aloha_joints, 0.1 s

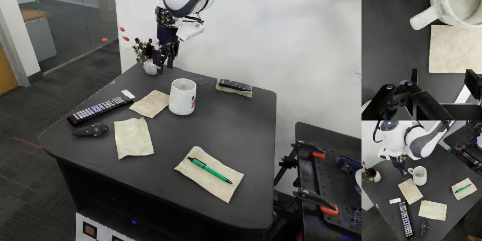R joints -17 46 5 -75 -3 123 -4, 732 -166 113, 2 2 -100, 15 99 3, 66. Camera 444 525 481, 22 -74 -63, -93 -35 9
[-0.295, 0.805, 0.087, -1.309, -0.058, 2.141, -0.073, 0.75]

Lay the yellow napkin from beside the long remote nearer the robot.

[-0.272, 0.837, 0.068, -1.266, -0.069, 2.113, -0.043, 0.76]
